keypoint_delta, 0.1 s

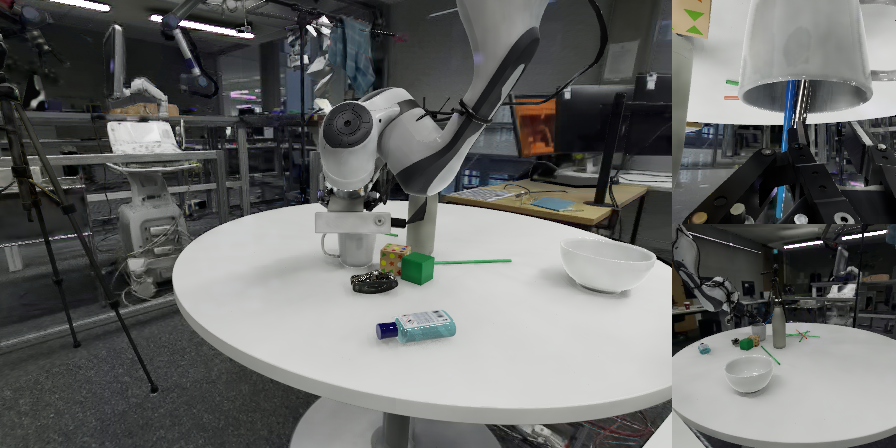R 33 181 793, 5 55 83, -100 0 7, 34. Camera 305, 0 26 97, 100 -1 0

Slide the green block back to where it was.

R500500500504500500496500500
